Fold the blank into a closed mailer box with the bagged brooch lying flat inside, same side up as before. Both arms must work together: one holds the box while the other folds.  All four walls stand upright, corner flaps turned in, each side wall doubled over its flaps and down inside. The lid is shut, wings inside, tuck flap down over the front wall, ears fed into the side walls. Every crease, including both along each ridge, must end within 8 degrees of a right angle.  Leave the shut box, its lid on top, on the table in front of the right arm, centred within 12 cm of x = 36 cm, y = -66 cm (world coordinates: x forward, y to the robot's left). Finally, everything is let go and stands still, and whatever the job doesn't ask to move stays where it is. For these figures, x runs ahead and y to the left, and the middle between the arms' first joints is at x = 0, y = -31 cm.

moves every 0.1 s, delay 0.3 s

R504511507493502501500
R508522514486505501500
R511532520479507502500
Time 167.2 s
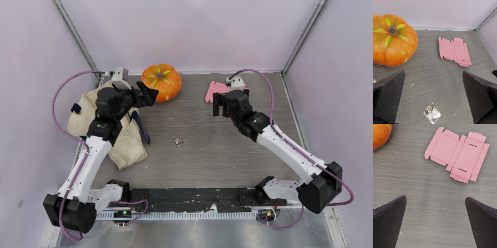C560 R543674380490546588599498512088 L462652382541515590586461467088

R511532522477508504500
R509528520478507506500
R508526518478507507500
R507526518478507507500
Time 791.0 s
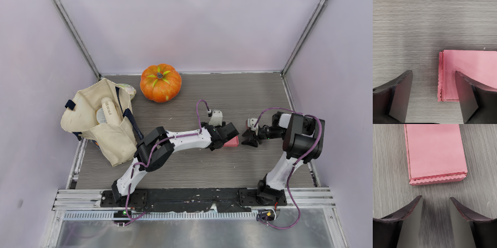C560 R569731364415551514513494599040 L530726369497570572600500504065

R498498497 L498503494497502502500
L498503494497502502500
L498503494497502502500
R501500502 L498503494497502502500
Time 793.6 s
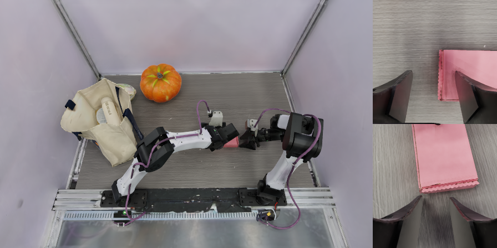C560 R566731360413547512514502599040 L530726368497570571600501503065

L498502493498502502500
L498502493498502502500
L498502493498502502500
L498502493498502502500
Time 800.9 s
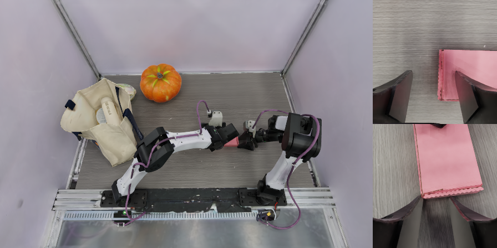C560 R564732360412546511513501599040 L530726368497570571600500504065

R505500499 L498502494498502502500
R504500500 L498502494498502502500
R502500499 L498502494498502502500
R500501497 L498502494498502502500
R499501496 L498502494498502502500
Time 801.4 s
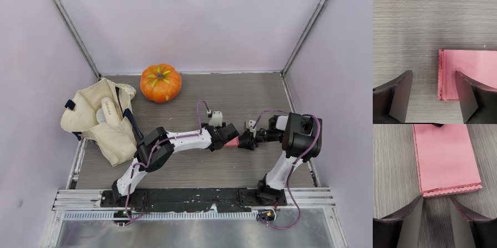C560 R565732360412546512514500599040 L530726368497570571600500504065

R499501496 L498502494498502502500
R499501496 L498502494498502502500
R500501497 L498502494498502502500
R500501497 L498502494498502502500
R500501497 L498502494498502502500
R500501497 L498502494498502502500
R500500497 L498502494498502502500
R500500498 L498502494498502502500
L498502494498502502500
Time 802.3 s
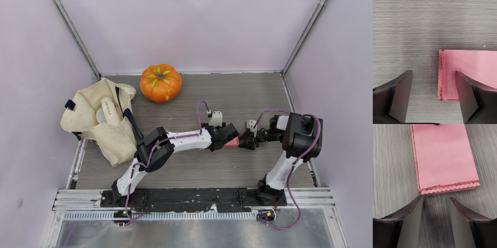C560 R565732361412547513514500599040 L530726368497570571600500504065

L498502494498502502500
L498502494498502502500
R499499500 L498502494498502502500
R499498501 L498502494498502502500
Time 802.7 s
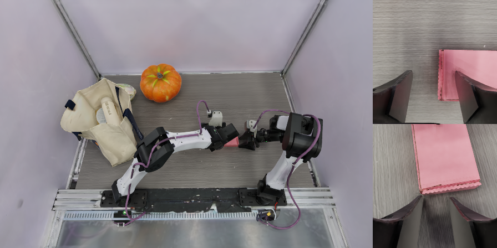C560 R565732360413547512514501599040 L530726368497570571600500504065

R499498502 L498502494498502502500
R500497503 L498502494498502502500
R500497503 L498502494498502502500
R499497503 L498502494498502502500
R499497504 L498502494498502502500
R498497504 L498502494498502502500
R499497504 L498502494498502502500
R499497504 L498502494498502502500
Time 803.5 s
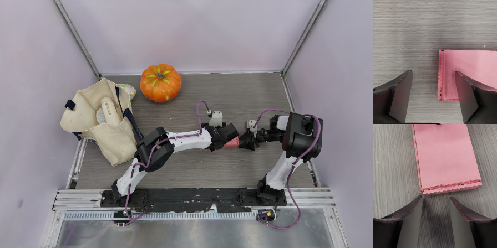C560 R565732360413547512515502599040 L530726368497570571600500504065

R499497504 L498502494498502502500
R499498504 L498502494498502502500
R499498504 L498502494498502502500
R500498504 L498502494498502502500
